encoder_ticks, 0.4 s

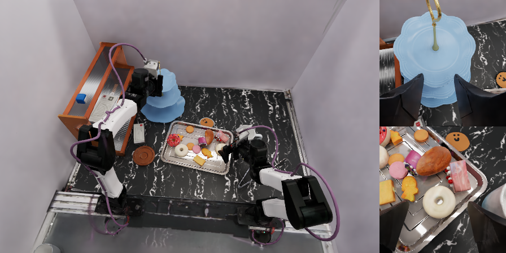R joints 15 73 15 35 -24 -7, 298 -159 87, 71 60 -36, 64 -77 -2, 91. L joints -11 99 79 -3 -1 -1, 511 203 241, 91 -17 -39, -18 -98 1, 50. Camera -198 8 973, 56 2 -83, 7 -100 2
2219,2881,2222,2450,1777,1964,91,1922,3171,2950,2009,2041,2041,50

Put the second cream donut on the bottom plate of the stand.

2215,2885,2221,2477,1758,1955,91,1925,3172,2970,2029,2032,2050,50
